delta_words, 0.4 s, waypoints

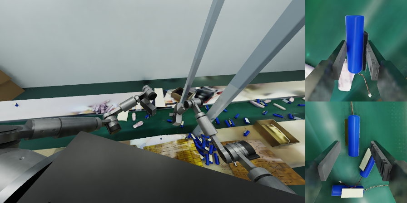R 182 673 428, -9 96 28, 21 -25 94, 38. L -39 655 454, 1 100 1, 67 0 -74, 23. Base. Head 14 46. Camera 716, 0 72 70, 100 0 0

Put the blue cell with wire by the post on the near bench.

R left 8 down 37 away 6 cw 1 close 1 L left 61 up 10 near 73 tipnear 4 cw 13 tipleft 2 close 23 B500500500 E500500
